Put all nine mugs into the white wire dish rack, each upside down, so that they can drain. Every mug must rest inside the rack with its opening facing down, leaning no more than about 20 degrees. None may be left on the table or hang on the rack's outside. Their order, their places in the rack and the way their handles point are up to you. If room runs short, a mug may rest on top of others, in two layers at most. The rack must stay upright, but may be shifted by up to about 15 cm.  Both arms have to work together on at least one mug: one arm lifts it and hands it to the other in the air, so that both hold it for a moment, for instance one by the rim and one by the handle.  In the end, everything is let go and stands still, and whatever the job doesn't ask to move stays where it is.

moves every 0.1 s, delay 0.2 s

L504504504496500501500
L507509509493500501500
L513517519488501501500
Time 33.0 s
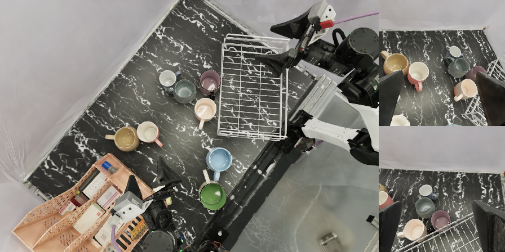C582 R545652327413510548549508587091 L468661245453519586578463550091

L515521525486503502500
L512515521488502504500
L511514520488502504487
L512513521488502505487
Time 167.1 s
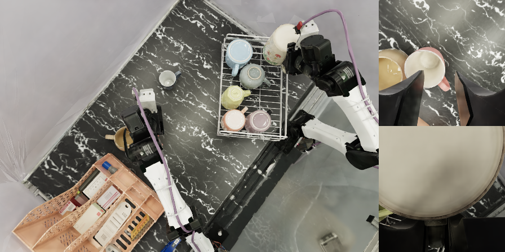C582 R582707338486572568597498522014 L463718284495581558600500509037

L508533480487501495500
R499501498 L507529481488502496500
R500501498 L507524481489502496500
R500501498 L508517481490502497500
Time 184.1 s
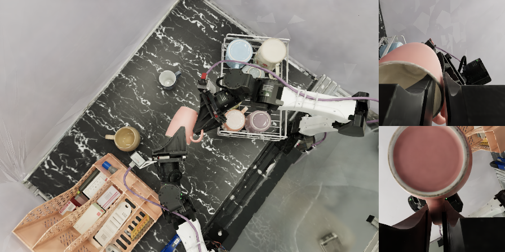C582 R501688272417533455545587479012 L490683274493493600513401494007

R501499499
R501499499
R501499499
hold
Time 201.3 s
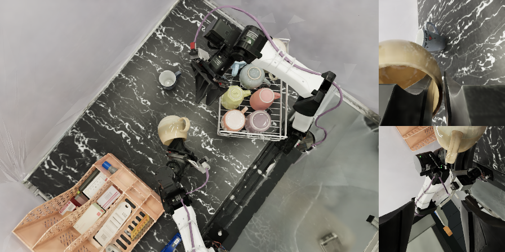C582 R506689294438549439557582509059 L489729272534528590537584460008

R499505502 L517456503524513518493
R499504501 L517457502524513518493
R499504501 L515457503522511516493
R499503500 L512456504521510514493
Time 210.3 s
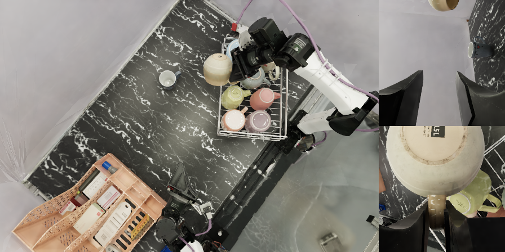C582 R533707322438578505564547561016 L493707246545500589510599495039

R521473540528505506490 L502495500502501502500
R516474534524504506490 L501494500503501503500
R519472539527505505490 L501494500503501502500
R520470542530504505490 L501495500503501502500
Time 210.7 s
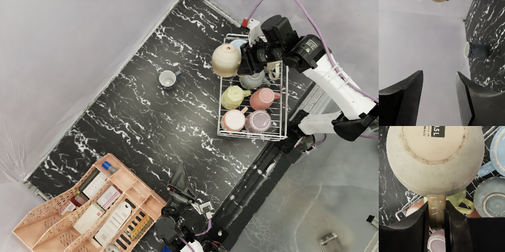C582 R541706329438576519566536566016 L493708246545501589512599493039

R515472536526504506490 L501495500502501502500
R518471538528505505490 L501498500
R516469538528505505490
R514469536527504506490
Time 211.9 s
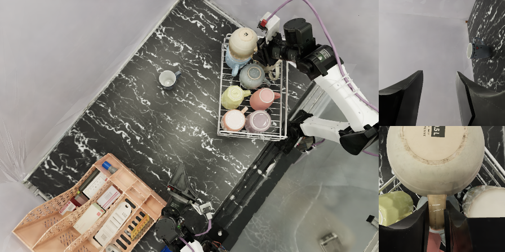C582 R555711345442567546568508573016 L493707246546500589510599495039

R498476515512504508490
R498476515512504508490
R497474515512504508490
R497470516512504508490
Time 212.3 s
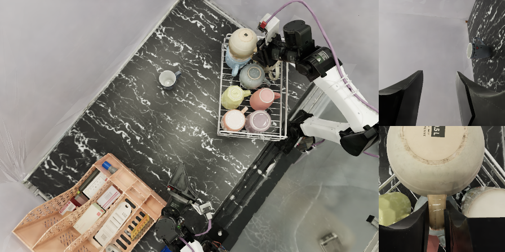C582 R555713345442567547568507573016 L493707246546500589510599495039

R497467516512504508490
R497466516513504508490
R497466516512504508490
R497466516512504508490
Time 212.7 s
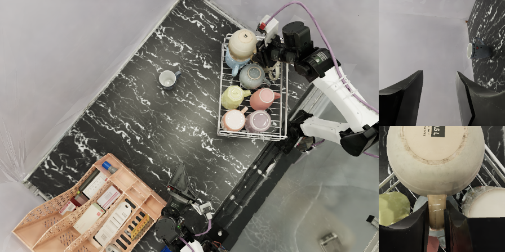C582 R555715345442567547568507573016 L493707246546500589510599495039

R497468515512504508490
R497472513510503507490
R496479511507502505490
R497486507504501503490
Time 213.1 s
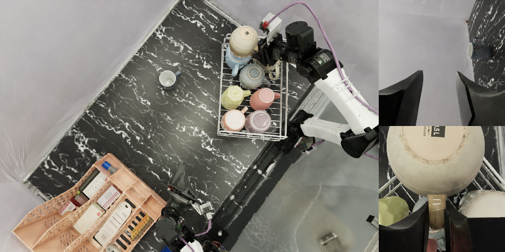C582 R555711346441562552569505573016 L493706246546500589510599495039

R497493504
hold
R500504499
R500505499
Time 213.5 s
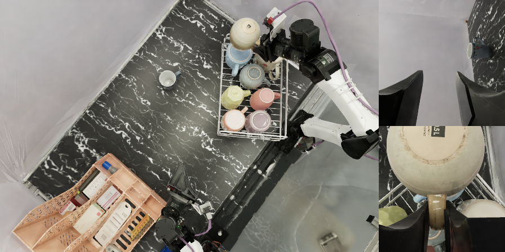C582 R554705349439556556569503572016 L493707246546500589510599495039

R500505499
R500505499
R500505499
R500505499
R500505499
R500504499
R500503499
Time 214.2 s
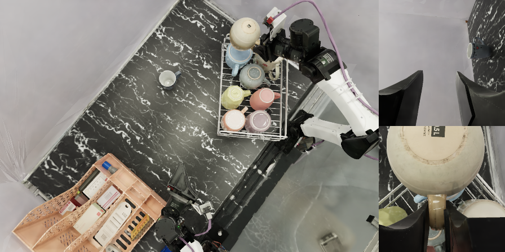C582 R554705349439556556569503572016 L493707246546500589510599495039

R501502499
R501502498
R501502498
R501502498
R501506498
R502510498499501498490
R502518497
R503526496499501497490
R502534496499501497490
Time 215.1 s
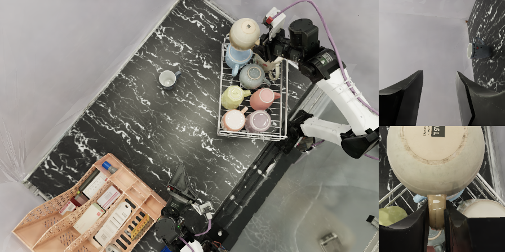C582 R554706349440557556570503572016 L493707246546500589510599495039

R502530497
R499520500504500501490
R497511501505500502490
R496505502506500503490
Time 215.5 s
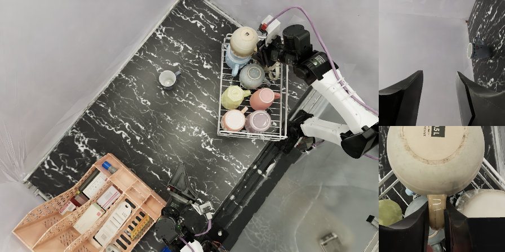C582 R557718348445564553571503570016 L493707246546500589510599495039

R496502502506500503490
R497503501506499503490
R497503500505499503490
R498504499504499502490
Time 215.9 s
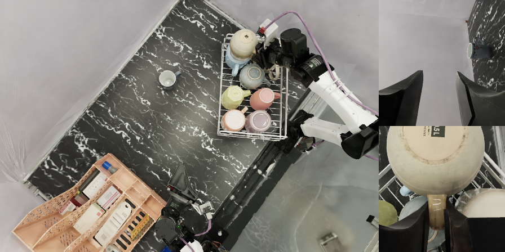C582 R557722348445563555572502569016 L493707246546500589510599495039

R499506499503499502490
R499507498
R500507497
R499506496
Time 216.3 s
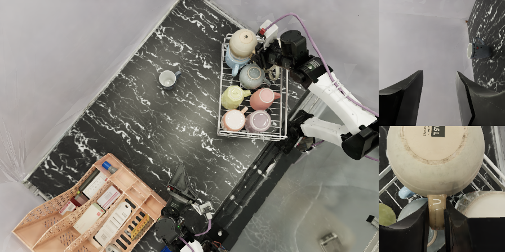C582 R557723349444561556572502570016 L493707246546500589510599495039

R500505495
R500505495
R500505495
R499505495
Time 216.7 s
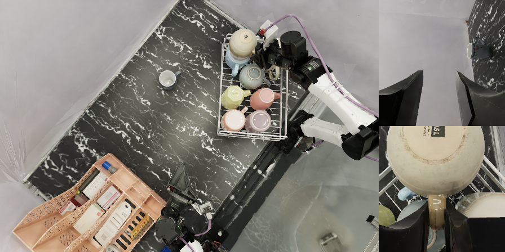C582 R556723349444560557572502570016 L493707246546500589510599495039

R500505496
R500504497
R500504497
R500504497
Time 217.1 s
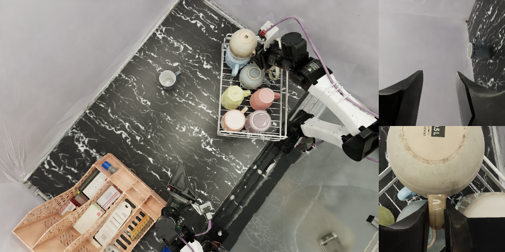C582 R557723349443559558572501570016 L493707246546500589510599495039

R500504497
R500504497
R500503497
R500504497
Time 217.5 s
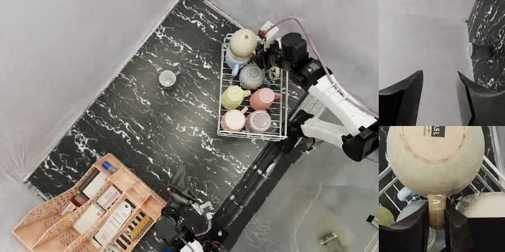C582 R557723349443559558572501570016 L493707246546500589510599495039

R500503497
R500503497
R500503497
R500503497
R500503498
R500503498
R500503498
R500503498
R500503498
R500503498
R501503498
R501504498498500499527
R501504498498500499527
R503497496498500498525
R508491497497502498500
R512484495497502498500
R513475494
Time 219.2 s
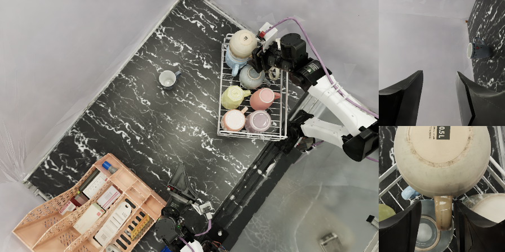C582 R555723348441559556570502571042 L493707246546500589510599495039

R517466490
R520462486
R510454485500500497500
R498449485501497494500
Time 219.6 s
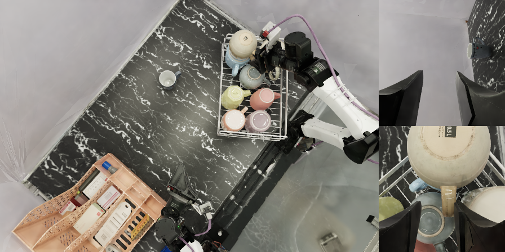C582 R557717344441560554569504572042 L493707246546500589510599495039

R482461488499495493500
R472478490497494492500
R471495495494496490500
R482502500495500491500
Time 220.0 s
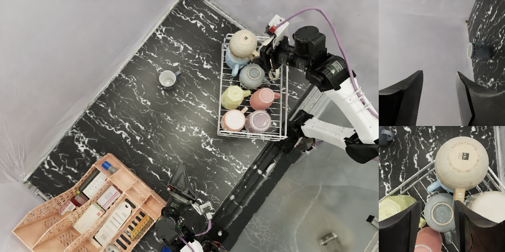C582 R552699339435556551563502578042 L493707246546500589510599495039

R479500502497501492500
R476500502498500493500
R466499502498498494500
R474501504498500495500
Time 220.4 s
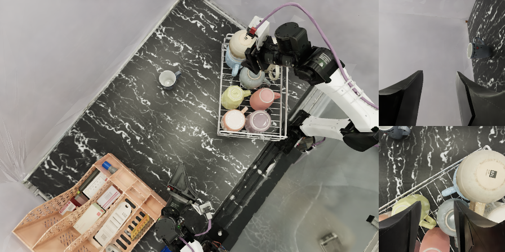C582 R542698336435563542555502583042 L493707246546500589510599495039

R474504504498500494500
R473504503498500494500
R464504503499498494500
R473506504499500495500
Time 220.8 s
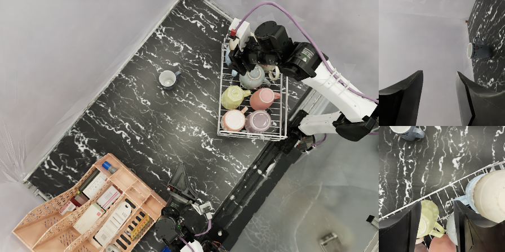C582 R532699334434566535549503587042 L493707246546500589510599495039

R474509503499500494500
R473509503499500494500
R464507502500499495500
R472509503500500495500
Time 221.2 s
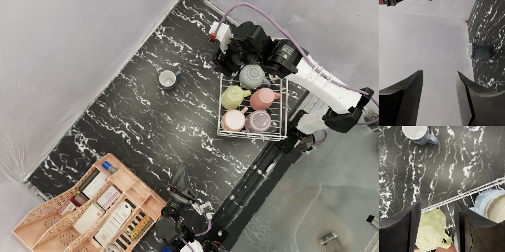C582 R519700331434570528542503591042 L493707246546500589510599495039

R474513502499500495500
R474513502499499495500
R466512501500498495500
R472512501500499495500
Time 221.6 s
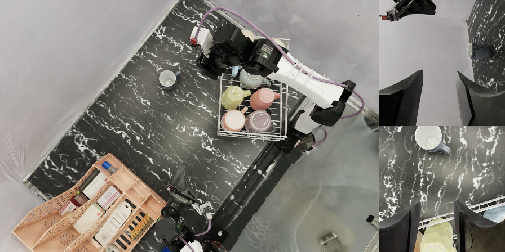C582 R508703329434572523536503593042 L493707246546500589510599495039

R473516499500498495500
R474518499500497495500
R467517498500496496500
R472516499500496496500
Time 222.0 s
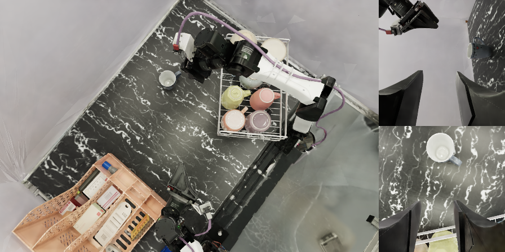C582 R496706327434573518530504595042 L493707246546500589510599495039

R473521498500496496500
R474524499501496496500
R469525500502495496500
R473523500502496497500
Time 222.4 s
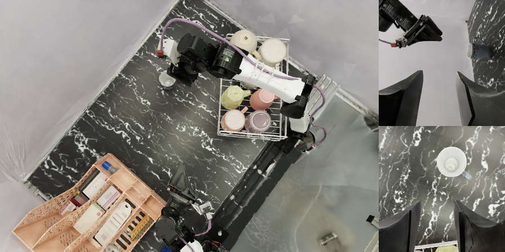C582 R485711324434574513525505597042 L493707246546500589510599495039

R478527502502497496500
R485528505502499496500
R484524509502500498500
R485522510
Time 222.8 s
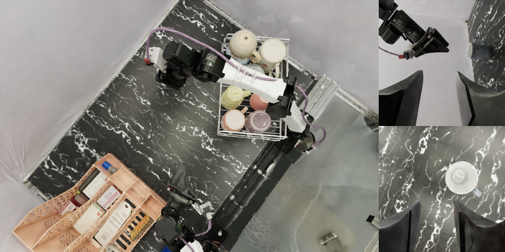C582 R476718322435576510520505598042 L493707246546500589510599495039

R485518510503500500500
R487511509503500501500
R489508510504500501500
R492507510504501501500
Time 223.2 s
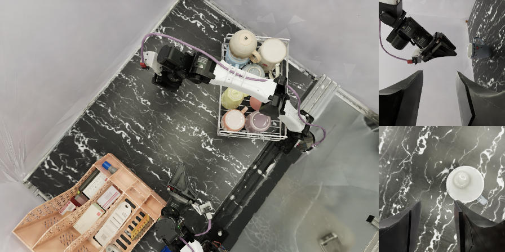C582 R473726322438578508519505598042 L493707246546500589510599495039

R494509510504501501500
R495511511503501500500
R498515511503502499500
R499514511503502499500
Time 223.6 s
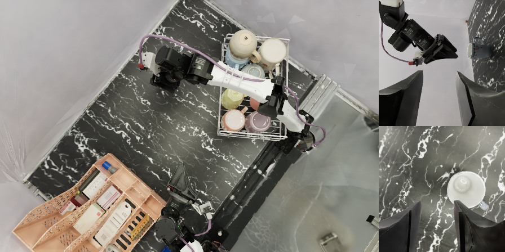C582 R471727322437577508519505598042 L493707246546500589510599495039

R499513511503502499500
R499507511503502499500
R498501511504502500500
R498501511504502500500
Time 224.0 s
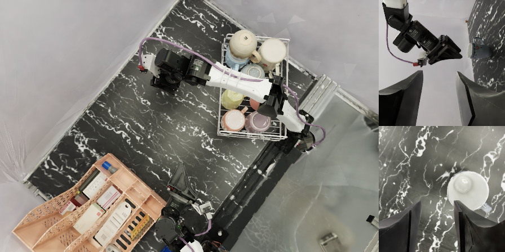C582 R471731322438578508519505598042 L493707246546500589510599495039

R498501511504502500500
R498501511504502500500
R498501511504502500500
R499502509503501500500
R500502507
R500501504
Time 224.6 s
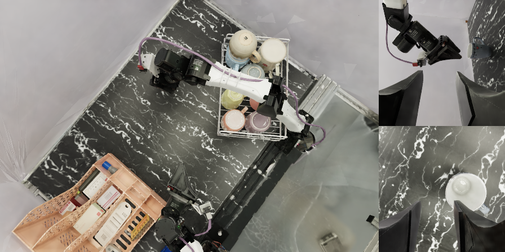C582 R471730322438578509519503598042 L493707246546500589510599495039

R500501502
hold
hold
hold
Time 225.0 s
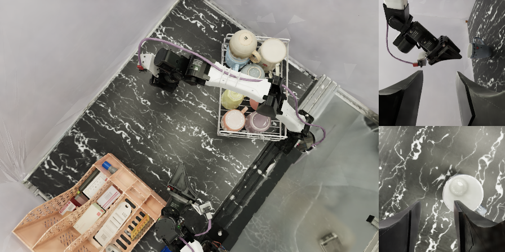C582 R470730323438578511519502598042 L493707246546500589510599495039

hold
R498509503500502500500
R495517506500504500500
R493528508500506500500
R493536509499507499500
R495538507499506499500
R496533505499505500500
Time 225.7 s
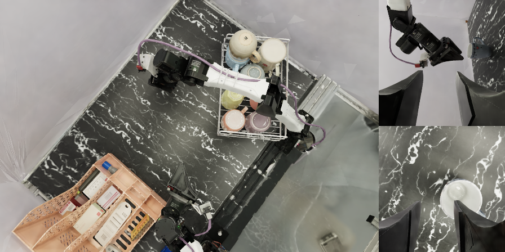C582 R469734325437577513520500598042 L493707246546500589510599495039

R497526503499504501500
R497519502498503502500
R497514501498502502500
R498512500498502502500
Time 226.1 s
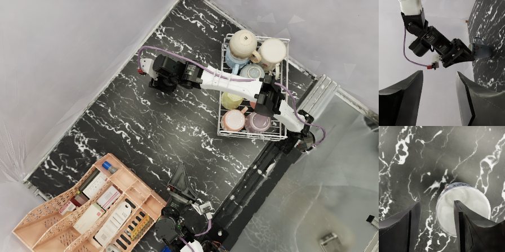C582 R468745326439578514522500598042 L493707246546500589510599495039

R500512499
R501511499
R501509498498501500500
R501507498
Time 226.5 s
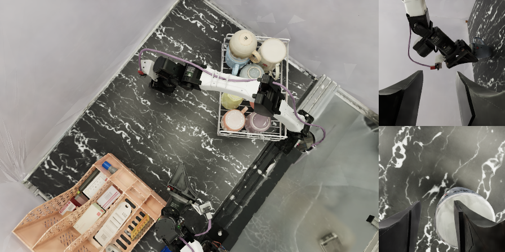C582 R467748326438577514522499597042 L493707246546500589510599495039

R501509497
R503509497
R503506497
R502504497
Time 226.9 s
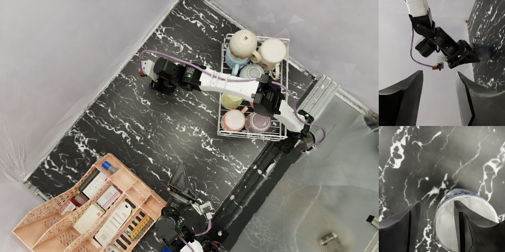C582 R467750326438577515522499597042 L493707246546500589510599495039

R502503497
R502503497
R503503497
R503503497
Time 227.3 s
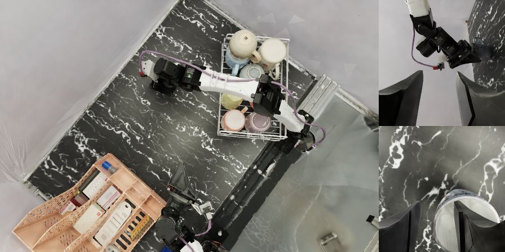C582 R467751326438577515522499597042 L493707246546500589510599495039

R502501497
R500498498
R499496499
R499496499
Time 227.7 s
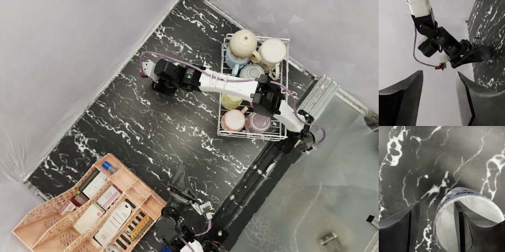C582 R468753326439578514523500597042 L493707246546500589510599495039

R500496499
R500496499
R500497499
R500496499
R500497499
R500497500
R500497500
R500497500
R500497500
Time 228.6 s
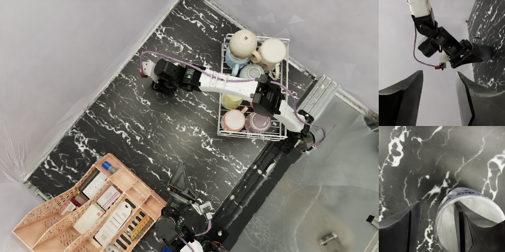C582 R468753325439578514523501597042 L493707246546500589510599495039

R500497500
R500497500
R500497500
R500497500
R500497500
R501498500500499500460
R501499500500499500460
R502489499499499499472 L500497502499498496500
R504483497498499498490 L500495503499497492500
R501467495496499501490 L503492503498497487500
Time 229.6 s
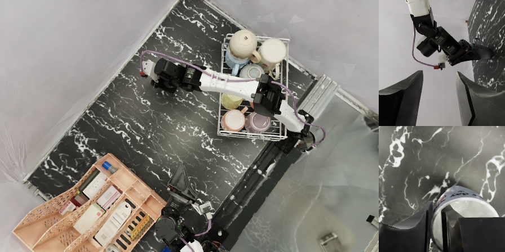C582 R468752325439578514523501597011 L493707246546500589510599495039

R496454494495498505490 L506488502498497482500
R496458494495498505490 L508489501498499483500
R502460490489500507490 L509486499498499479500
R508463487483502509490 L509486498498499476500
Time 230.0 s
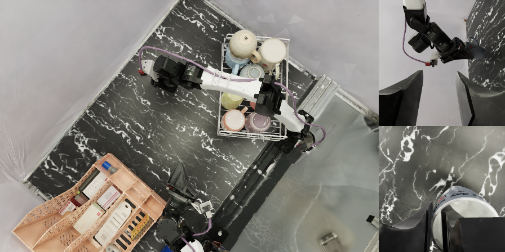C582 R469744323439579509521505598011 L493705247543497590520598493039

R510458483478503512490 L511485498497499472500
R509449481477503515490 L511485497497499470500
R501453487484502515490 L508491497498499476500
R498452484484502516490 L507493497498499475505
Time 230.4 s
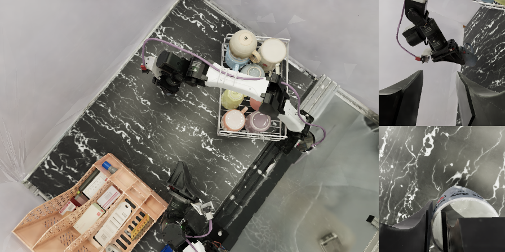C582 R472737318436577498522521595011 L495700247541491591539592492039

R497454481482501517490 L507495497497499473505
R501455477478501516490 L508494496497500470509
R502450477476502517490 L508491495498500469506
R501445478476502518490 L507491495499500468509
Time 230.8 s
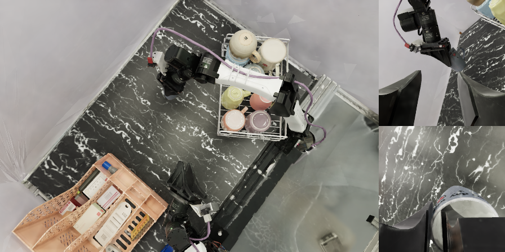C582 R474727312430570487523539589011 L496697247537484591558581490045

R501442477476501519490 L506492495499500467505
R502442477475500519490 L505493495499500466509
R503443477475500518490 L504492494499500466506
R504444477474499518490 L504492494500501467500
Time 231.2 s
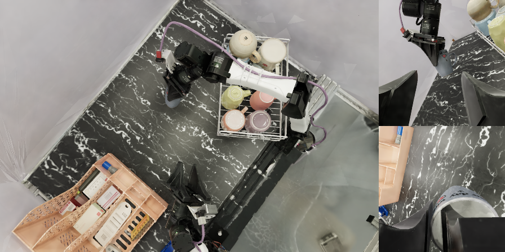C582 R477717305423559475522561577011 L497693246532476592578562489055

R505443477475499517490 L504492494501501467500
R506442478475498517490 L503494495501501467500
R508440478475498517490 L502494495501501467500
R509439479475498517490 L501493495502501467500
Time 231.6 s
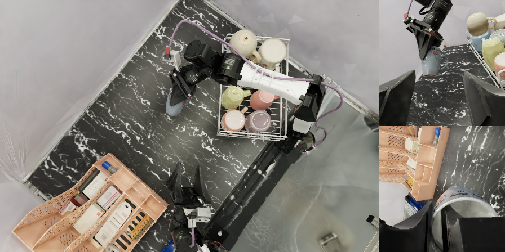C582 R480706298418544465517579559011 L498690246524469592592538488059

R511438478474497517490 L500493495502501467500
R512437478475496516490 L500494495502502467500
R513437477475496516490 L500495495503502468500
R510449483482496514490 L500497495503501475500
